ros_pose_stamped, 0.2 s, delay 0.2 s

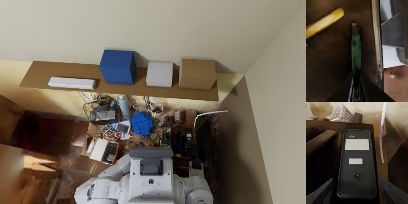R 331 -311 149, 83 3 -55, 2 -100 -2, 62. L 213 51 14, -5 -34 -94, -99 17 -1, 9. Camera 56 -22 1477, 45 2 -89, 1 -100 -2
right_pose: {position: {x: 0.3306, y: -0.3107, z: 0.1491}, orientation: {x: -0.881, y: -0.002, z: -0.472, w: 0.014}}
right_gripper: {position: 0.0623}
left_pose: {position: {x: 0.2125, y: 0.0510, z: 0.0141}, orientation: {x: 0.633, y: -0.754, z: 0.117, w: 0.131}}
left_gripper: {position: 0.0088}

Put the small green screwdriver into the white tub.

right_pose: {position: {x: 0.3253, y: -0.2841, z: 0.2428}, orientation: {x: -0.862, y: -0.044, z: -0.498, w: 0.077}}
right_gripper: {position: 0.0366}
left_pose: {position: {x: 0.2429, y: 0.0444, z: 0.0992}, orientation: {x: 0.622, y: -0.751, z: 0.145, w: 0.167}}
left_gripper: {position: 0.0000}
